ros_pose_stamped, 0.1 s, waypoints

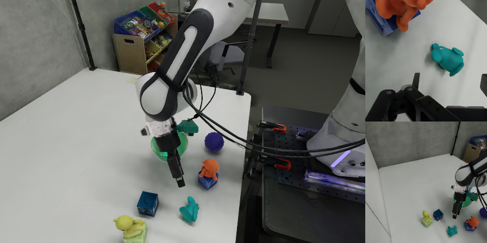R 455 212 104, -44 38 -81, -29 80 53, 80. Camera 347 554 663, 22 -73 -65, -96 -29 0
pose: {position: {x: 0.4545, y: 0.2124, z: 0.1044}, orientation: {x: 0.205, y: -0.930, z: -0.244, w: 0.183}}
gripper: {position: 0.0803}

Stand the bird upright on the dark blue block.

pose: {position: {x: 0.4520, y: 0.2195, z: 0.0995}, orientation: {x: 0.197, y: -0.926, z: -0.257, w: 0.196}}
gripper: {position: 0.0807}
